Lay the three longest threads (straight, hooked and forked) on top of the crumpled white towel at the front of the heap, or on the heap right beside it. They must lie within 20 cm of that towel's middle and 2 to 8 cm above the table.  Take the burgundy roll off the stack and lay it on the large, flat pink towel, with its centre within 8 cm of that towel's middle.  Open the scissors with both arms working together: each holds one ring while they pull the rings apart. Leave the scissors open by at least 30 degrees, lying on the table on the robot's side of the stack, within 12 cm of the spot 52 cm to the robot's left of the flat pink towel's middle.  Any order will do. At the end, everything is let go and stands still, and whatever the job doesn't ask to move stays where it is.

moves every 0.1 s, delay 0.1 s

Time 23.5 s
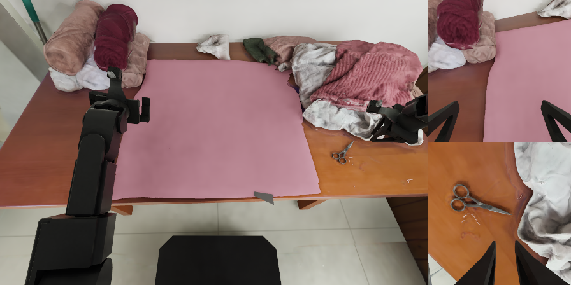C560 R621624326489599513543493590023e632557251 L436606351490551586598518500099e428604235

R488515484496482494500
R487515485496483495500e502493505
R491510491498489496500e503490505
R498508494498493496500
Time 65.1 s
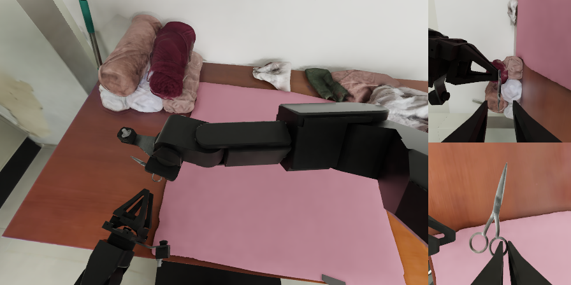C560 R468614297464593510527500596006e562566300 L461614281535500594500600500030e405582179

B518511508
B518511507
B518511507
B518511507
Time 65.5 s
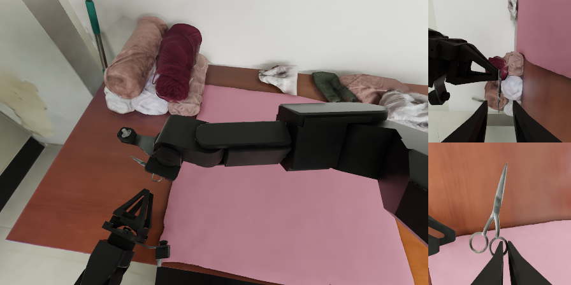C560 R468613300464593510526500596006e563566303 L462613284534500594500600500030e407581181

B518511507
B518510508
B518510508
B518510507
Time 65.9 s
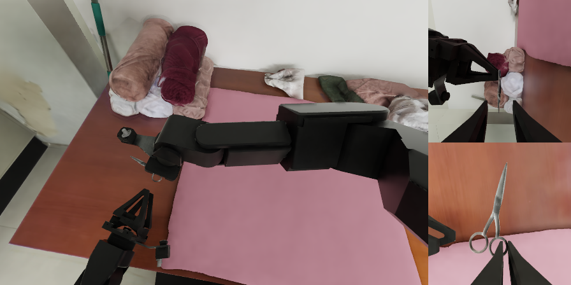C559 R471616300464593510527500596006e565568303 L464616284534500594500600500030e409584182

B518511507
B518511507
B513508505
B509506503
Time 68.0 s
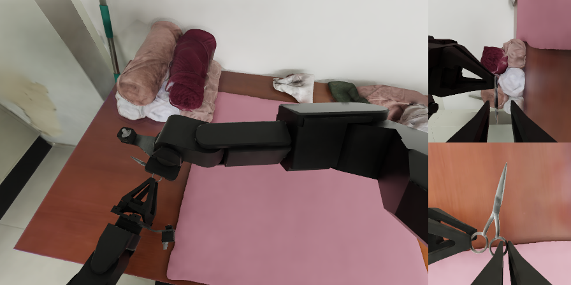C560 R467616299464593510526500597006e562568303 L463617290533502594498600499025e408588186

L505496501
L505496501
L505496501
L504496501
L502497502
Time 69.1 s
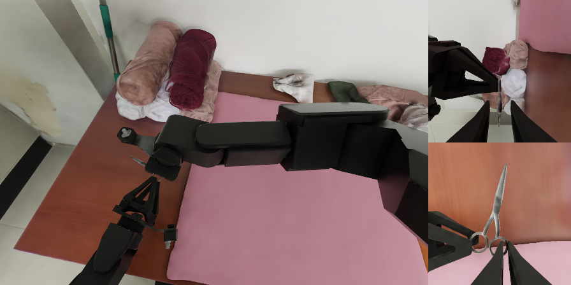C560 R467616299464593510526500597006e562568303 L464616291532500595500600500020e409589186

L501499501500500500487
L500499501500500500492
hold
hold
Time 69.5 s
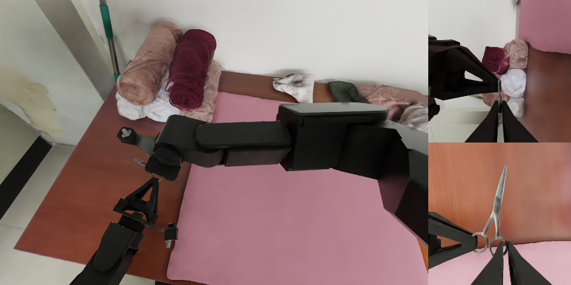C560 R467616299464593510526500597006e562568303 L464616291532501595500600499005e409589186

hold
hold
L500499501500500501496
hold
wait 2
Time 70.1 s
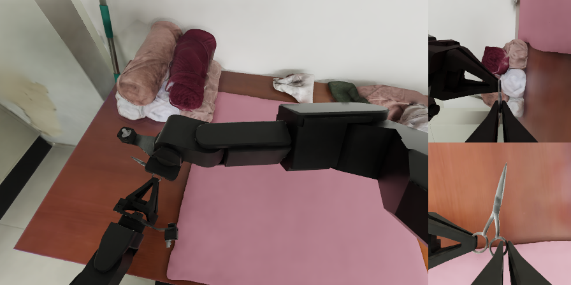C560 R467616299464593510526500596005e562568303 L464616291532501595500600499005e407588186

hold
R500500502500495500495 L498499499501505500496
R500500504500490500495 L496499497501510500496
R500500508501487500495 L493500496501515501496
R501501509500486499495 L493501496500516501496
R502502507500492499495 L495502498500510502496
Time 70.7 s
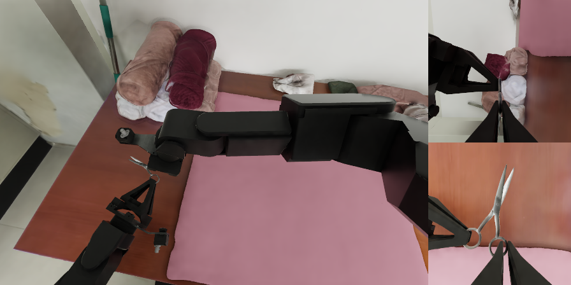C560 R467615301462593503508500600005e563564305 L463615290548500588502600499005e401585189

R501503507501493499495 L495502498500509502496
R502504507500488499495 L494504495499513501496
R501503507500490499495 L494503497500512502496
R501502508501492499495 L493502500501510502496
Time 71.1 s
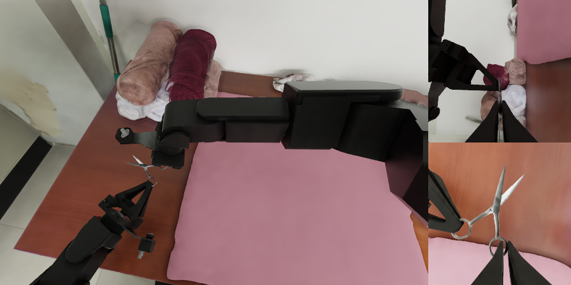C560 R466615303462592498494499600005e562559307 L461615289561500579501600500005e394581194

R500504506500490498495 L493503498500510501496
R499503504500495498495 L493503499500506502496
R499502504 L494502501
R501503500 L497503499
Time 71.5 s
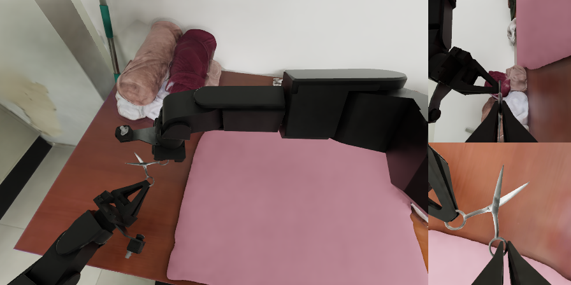C560 R466615304463593495485499599005e561556309 L460615288567499574501600500005e390579198

R501504499 L497503499
R501504500 L497503499
R501503500 L497503499
R502503500 L497503499
R502502500 L498502499
R502502500 L498501499
R501502500 L498501500
R501501501
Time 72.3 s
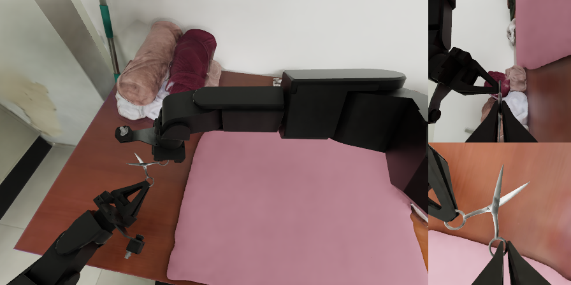C560 R466616304463593495485499599005e561556309 L460616288568500573500600500005e390579198

R502501501
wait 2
L500500500500500500522
L500500500500500500522
L500501500500500500517
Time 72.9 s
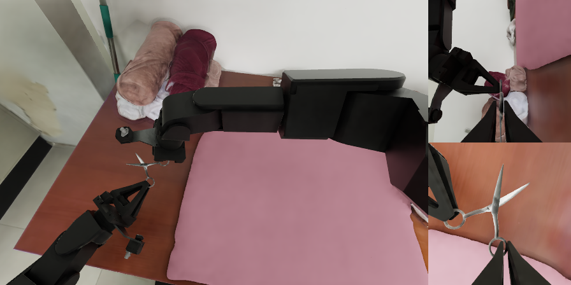C560 R467617304464593495485500599005e561556309 L460615288568500573500600500023e390579198

R498497501
R498497500
R498497501
R498497500
R498497500 L490501489
R499498500 L480500478
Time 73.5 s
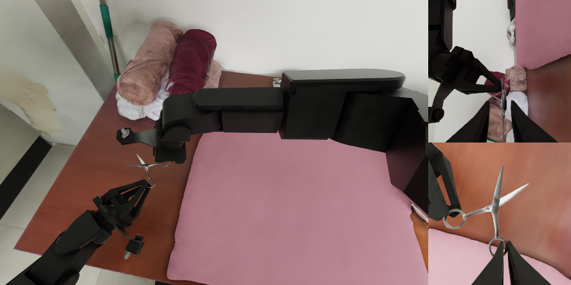C560 R467617304464593495485500599005e561556309 L459614288568497574502600502025e389577197

R499498500 L481505480
R496507510500506501495 L481503481496499500500
R493516520500513501495 L478494480497498497500
R497515517500510499495 L483496484
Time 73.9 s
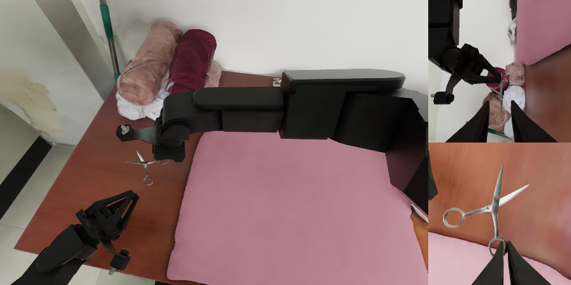C560 R466617307463593497491499600005e560557309 L452615280566499575503600499025e387572194

R495517513500509499495 L491494487496498496500
R492518520501513500495 L492486493496495491500
R492523523500516500495 L495481491495496491507
R493525524499516499495 L497483491494496492507
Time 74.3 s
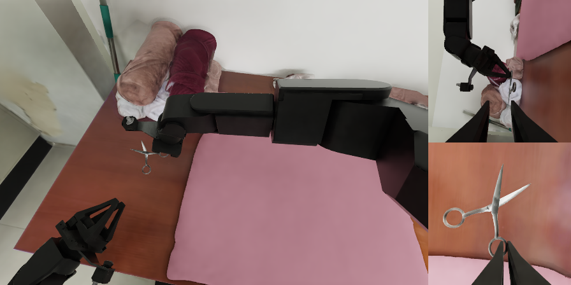C560 R464623315463593504509499600005e558561307 L447613275562499578512599492027e384566191

R493527524500515499495 L499480496495496491507
R493526523500514499495 L499481498496497491500
R497520514499510499495 L501486498498499495500
R499519508500505499495e492512492 L501488498498498496500
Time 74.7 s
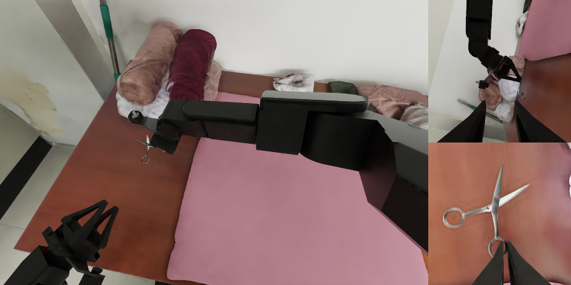C560 R461632323464593511528499596005e552566304 L445608273557499582524596485034e382561189

R499518505501502500495 L500489499498498495500
R498519501499503500495 L501489498498499495500
R499516501 L500490499498499497500
R499512502 L501491498499499497500
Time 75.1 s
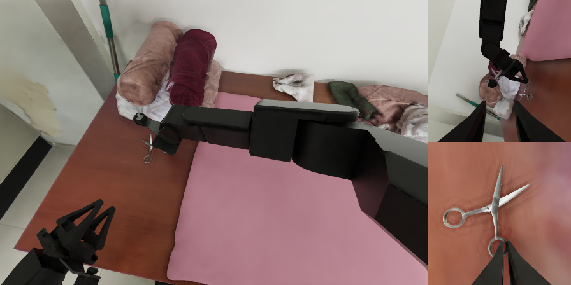C560 R460639326464593513533500594005e550569302 L445605273554499584530594482034e381559189

R500510501 L501492499
R500510498 L500491500499499497506
R499510497 L499489499497498495506
R499510497 L500488498497498495500
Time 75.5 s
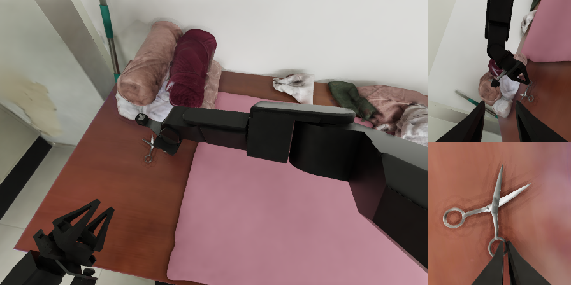C560 R460641327464592513534500594005e549570302 L444603273552499586535592480039e380557188

R500510497 L501488498498498495500
R501508497 L501491499499499497500
R500506496 L501494500
R499505496 L501495501
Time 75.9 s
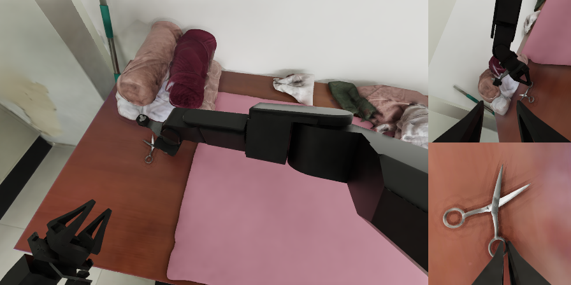C560 R460642327464592513534500594005e548570301 L444602272550499587539590478039e380556188

R499505496 L501496501
R500505496 L501496501
R500504496 L500497500
R500502498
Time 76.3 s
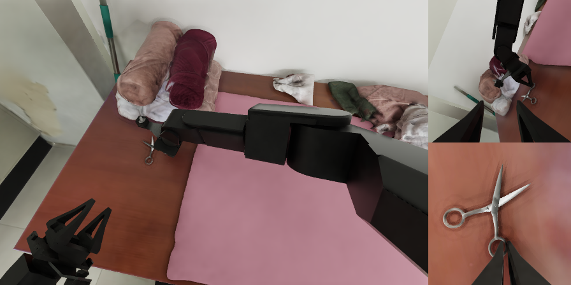C560 R460643326465593513533499594005e548570301 L444601272550499587539590479039e380555188

hold
hold
hold
R500501500500501500514
R500500500500501500510
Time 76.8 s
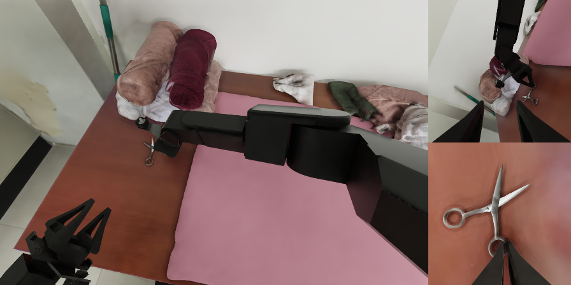C560 R460643326465593513533499594006e548571301 L444600272550499586539590479039e379555188

R500500499500500500507
hold
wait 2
R502488499 L500497503496497494500
R504477498 L500494505492494489500
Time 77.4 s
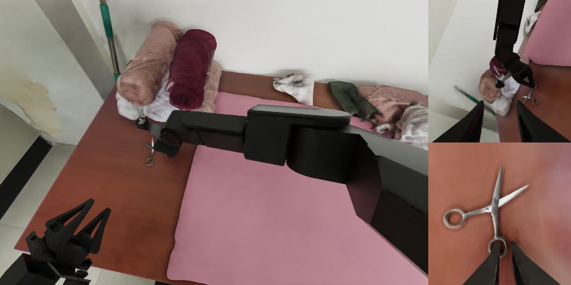C560 R461643326467593513534499594014e549571301 L443600273547500588543587477039e379555188

R507464496501501504500 L505491503493495489505
R516460500502505505500 L505491503494495490505
R516462502502504506500 L504494501494496491500
R513462497503503507500 L505495500495497491500
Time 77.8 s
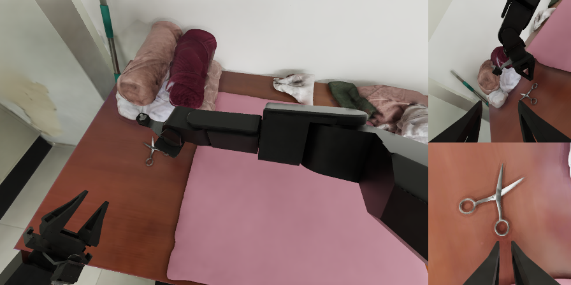C560 R466633323464592515538499593014e557570301 L442597276539501592557578474043e379555188

R515461495503505506500 L505497500494497492500
R519460495503505507500 L504496501494496492500
R513470497502503506500e524504494 L505496500496498493500
R516473498503504506500e525505492 L505497499496498493506
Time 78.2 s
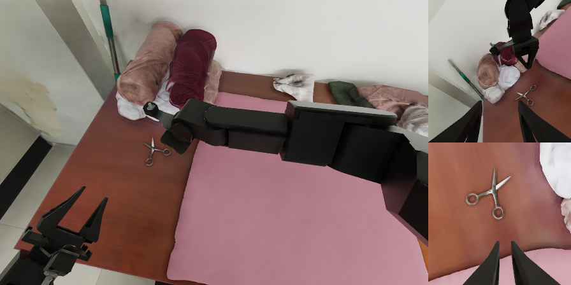C560 R472621322461589522544498590014e568570301 L442595277535504594566570473043e379555188

R522473497503507506500 L503498500494497492506
R530473494503507506500 L504496501494496492500
R521477499503504505500 L505496500496498494500
R522481498503504505500 L505496500496498493500
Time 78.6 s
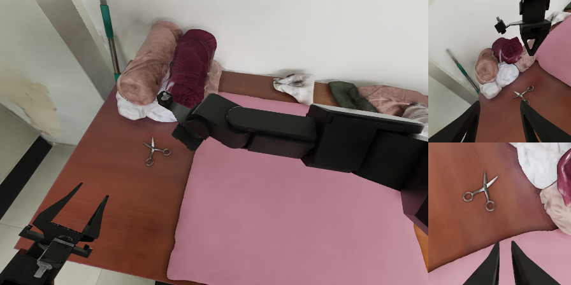C560 R481613321458586528552498585014e579571298 L442594278530508595574561472048e379555188

R529482501504507505500 L504497501495496492500
R537481499504508506500 L504495501495496492500
R528486501503506504500e528504484 L504496501497498493500
R525485500503505504506e525504484 L504495502497498493505
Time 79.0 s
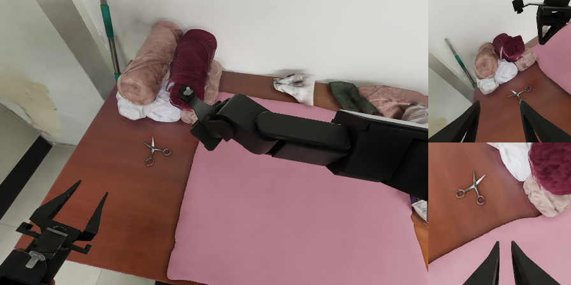C560 R491609321457583536560496580014e588571294 L442593279526512596580552472048e379555188

R529484501504507505506 L503496503495496492505
R537483501505507505500 L504493503495495492500
R530488503504506503500 L504494502497497494500
R527487501504506504500 L504492503498497493500
